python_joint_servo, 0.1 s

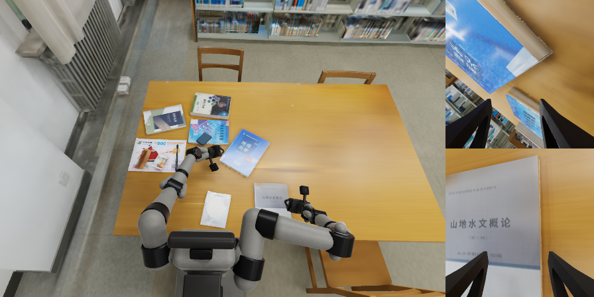R joints -22 103 -63 -107 91 1 -20, 298 -426 63, 54 28 -79, 0 -94 -33, 56. L joints -37 -8 -19 -37 -127 -38 4, 611 -39 47, 46 -56 -68, 7 79 -61, 46. Camera -117 -45 1287, 52 -1 -85, 2 -100 2
right.servo_j([-0.391, 1.792, -1.106, -1.862, 1.588, 0.016, -0.350])
right.gripper.move(0.056)
left.servo_j([-0.651, -0.137, -0.324, -0.643, -2.211, -0.667, 0.067])
left.gripper.move(0.046)

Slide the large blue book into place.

left.servo_j([-0.572, -0.188, -0.222, -0.675, -2.360, -0.686, 0.083])
